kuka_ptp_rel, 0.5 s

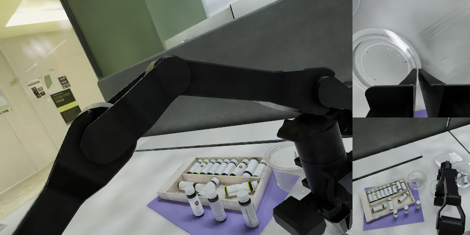R joints -37 148 120 -58 0 91, 405 -301 18, 6 -4 -100, -79 61 -7, 2. Camera 74 -336 359, 75 61 -25, 51 -78 -37

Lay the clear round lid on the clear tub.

PTP_REL {A1 -0.01, A2 -4.75, A3 5.63, A4 -9.57, A5 -0.06, A6 0.03}
GRIP(0.0)
